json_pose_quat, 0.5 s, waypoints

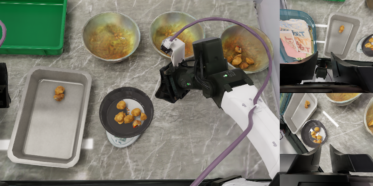R 295 -132 142, 30 66 -69, 69 -65 -32, 30. L 242 288 205, 46 5 -89, 5 -100 -3, 46. Camera 3 -10 848, 37 -8 -93, -2 -100 8
{"right": {"position": [0.295, -0.132, 0.142], "rotation": [0.282, -0.867, -0.306, -0.274], "gripper": 0.030}, "left": {"position": [0.242, 0.288, 0.205], "rotation": [0.019, -0.971, -0.021, -0.236], "gripper": 0.046}}

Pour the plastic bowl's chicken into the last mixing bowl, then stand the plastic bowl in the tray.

{"right": {"position": [0.300, -0.129, 0.145], "rotation": [0.280, -0.866, -0.306, -0.279]}, "left": {"position": [0.243, 0.410, 0.218], "rotation": [0.049, -0.948, -0.199, -0.245]}}
